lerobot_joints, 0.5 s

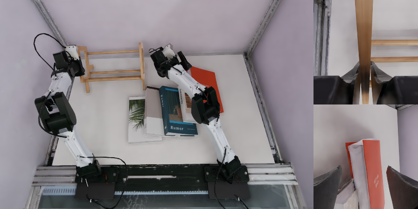R joints 32 142 133 -51 57 2, 527 -137 153, 69 -56 -46, -10 -71 70, 69. L joints 16 117 92 -13 12 9, 544 437 144, 81 2 -59, 3 -100 0, 11. Camera -139 -19 965, 48 3 -88, 0 -100 -4
{"right_j1.pos": 32.2, "right_j2.pos": 141.6, "right_j3.pos": 133.2, "right_j4.pos": -50.7, "right_j5.pos": 57.3, "right_j6.pos": 1.9, "right_grip.pos": 86, "left_j1.pos": 16.3, "left_j2.pos": 116.9, "left_j3.pos": 92.4, "left_j4.pos": -12.7, "left_j5.pos": 12.1, "left_j6.pos": 9.3, "left_grip.pos": 13}

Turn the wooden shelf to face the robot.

{"right_j1.pos": 31.0, "right_j2.pos": 152.9, "right_j3.pos": 143.6, "right_j4.pos": -56.9, "right_j5.pos": 62.7, "right_j6.pos": -5.3, "right_grip.pos": 85, "left_j1.pos": 18.9, "left_j2.pos": 119.5, "left_j3.pos": 93.5, "left_j4.pos": -9.4, "left_j5.pos": 16.1, "left_j6.pos": 11.2, "left_grip.pos": 0}
